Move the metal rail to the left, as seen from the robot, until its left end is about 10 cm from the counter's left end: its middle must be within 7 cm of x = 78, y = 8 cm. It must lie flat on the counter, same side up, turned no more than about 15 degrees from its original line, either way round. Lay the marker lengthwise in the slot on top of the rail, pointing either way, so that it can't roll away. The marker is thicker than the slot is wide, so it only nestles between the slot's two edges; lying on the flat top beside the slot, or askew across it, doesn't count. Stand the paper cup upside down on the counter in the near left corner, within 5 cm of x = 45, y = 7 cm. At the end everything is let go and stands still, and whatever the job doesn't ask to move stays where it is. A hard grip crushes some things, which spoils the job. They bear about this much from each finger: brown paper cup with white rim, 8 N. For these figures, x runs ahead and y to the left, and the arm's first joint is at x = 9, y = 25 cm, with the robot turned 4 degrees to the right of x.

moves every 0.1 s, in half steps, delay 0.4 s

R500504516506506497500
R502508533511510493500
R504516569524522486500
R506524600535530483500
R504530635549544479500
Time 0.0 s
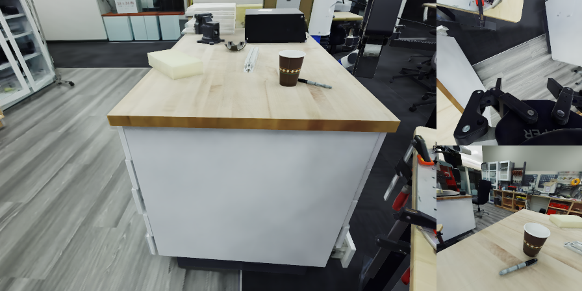C535 R549536337489596474459472413088e670437336

R501534660557552480500
R499536676564558484500
R498538683567560487500
R497538684569562496500
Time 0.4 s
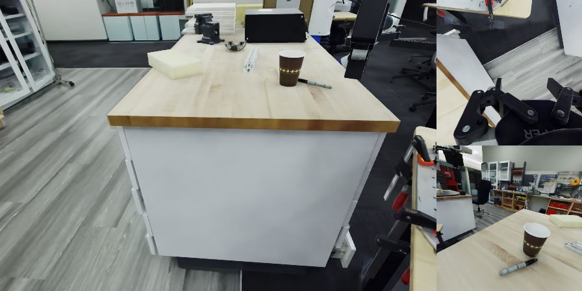C535 R551539349493599489446487417088e667436333

R496538682571560501500
R496540682571558508500
R497540680572556515500
R496540673570550523500
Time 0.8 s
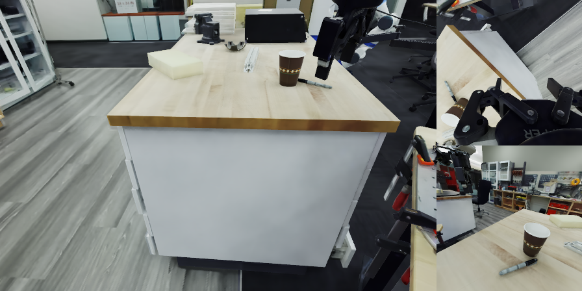C535 R553545376502597525424517438088e657436327

R490532623548534520500
R486530614544530523500
R480516583533522519500
R481518602542524524500
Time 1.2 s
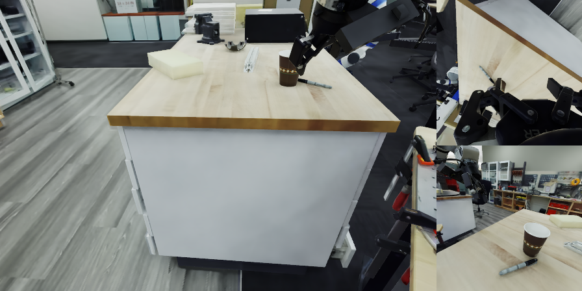C535 R555550404510580559409531473088e643435327

R483512582532520520500
R483520610542522528500
R483524615542522531500
R482530621545520535500
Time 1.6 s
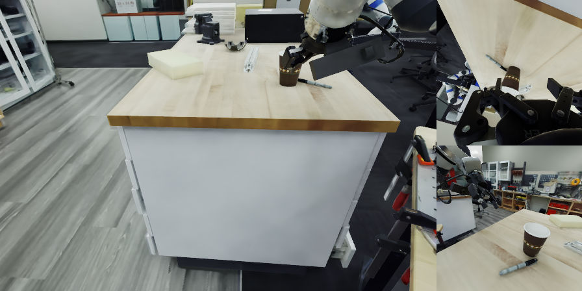C535 R556554419511566574404526491088e631434336

R478538596531516531500
R478538575522512526500
R480530555514510520500
R481516542513506514500
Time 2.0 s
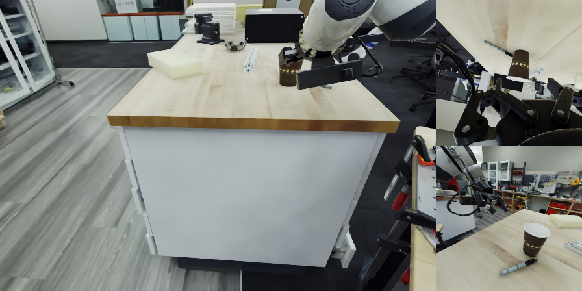C535 R557554435512547588401514506088e626436353

R482506524508504509500
R485500514507502504500
R487494511505500503500
R488494509506498501500
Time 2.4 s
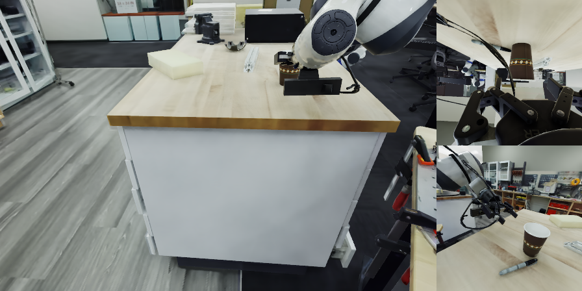C535 R557559445512540591401503512088e624440372

R490494510
R491494508
R493496508
R495500504
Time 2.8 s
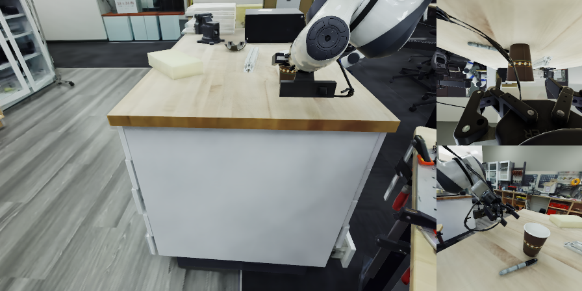C535 R556560445512540591401501513088e623441376

R496500502
hold
hold
hold
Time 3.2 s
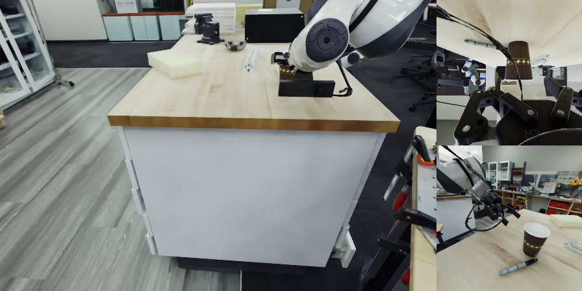C535 R555559446512537592401500512088e623442376

hold
hold
R502508513
R503516527
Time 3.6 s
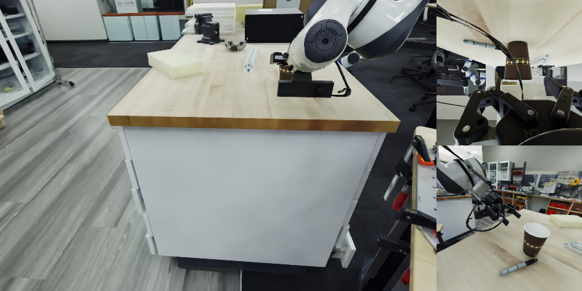C535 R555559447512537592401500512088e622442377

R506532550
R506548566
R509554574
R507556573
R506548566
R505540560
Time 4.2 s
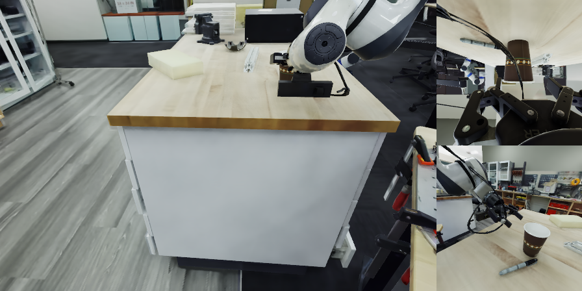C535 R556561452511536593401500512088e622444381

R503528548
R502520538
R500512525
R499508518e511512520
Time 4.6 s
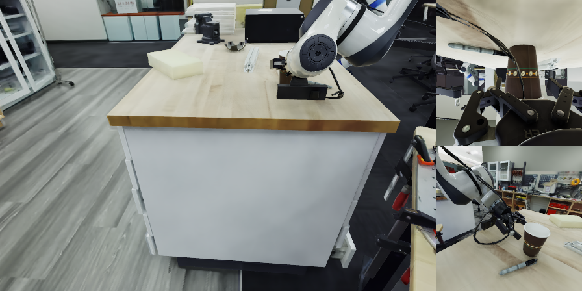C535 R558569463512537592401501512088e622449389

R499504511e512508516
R499502506
hold
hold
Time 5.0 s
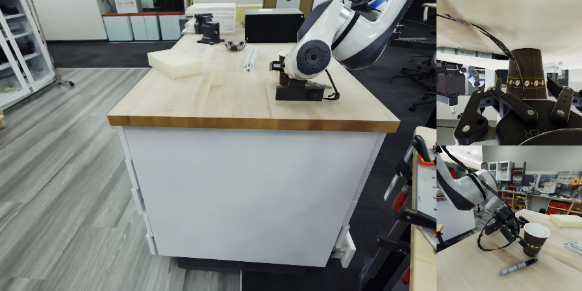C535 R558571468512536592401500513088e622452393

R497496501
hold
hold
hold
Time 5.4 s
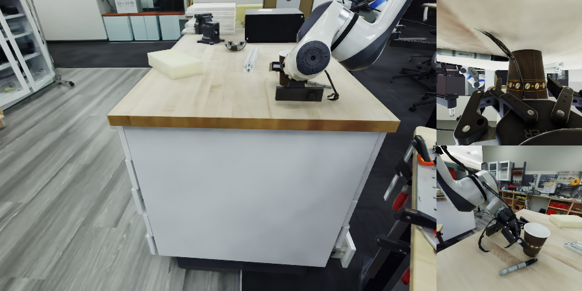C535 R558572469512537592401500513088e623452394

hold
hold
hold
hold
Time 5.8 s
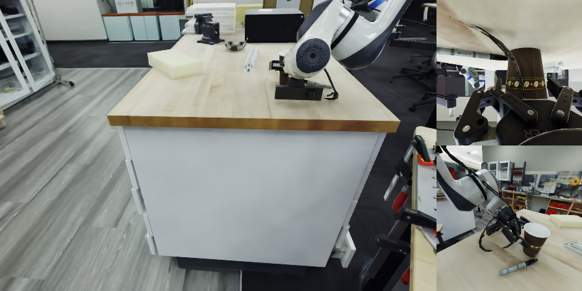C535 R558571469512537592401500513088e623452395

hold
R500500500500500500484
R500498500500500500484
R500498500500500500487
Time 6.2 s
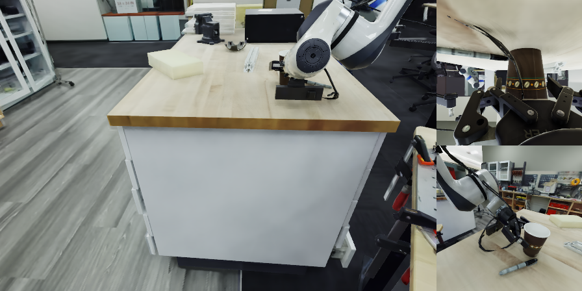C535 R558571469512537592401500512088e624453395

hold
R500484496500500496500
R501468494499498490500
R502432488499492477500
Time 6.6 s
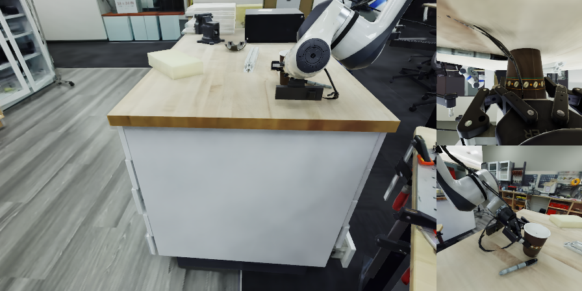C535 R558571469512537592401500512072e623453395

R506398481500490463500
R520386470500482440500
R534388457499476421500
R549416450499472408500
